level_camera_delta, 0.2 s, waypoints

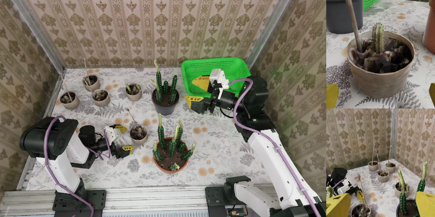R 105 480 378, -91 7 40, 40 1 91, 69. L -150 796 337, 88 27 38, 41 -5 -91, 93. Camera 840, 1 84 54, 100 -2 0

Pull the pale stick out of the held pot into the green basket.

R500500501500500500501 L529497515506510499501
